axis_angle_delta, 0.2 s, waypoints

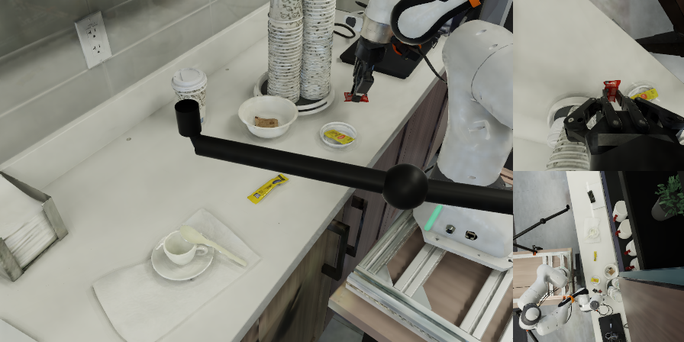R 356 -201 66, 11 9 -99, -62 78 0, 27. Camera -125 732 729, 49 -55 -68, -75 -66 -2

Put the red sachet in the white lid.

position: -1.6 4.9 0.3; rotation: -0.03 0.00 -1.00 22.6; gripper: 0.0
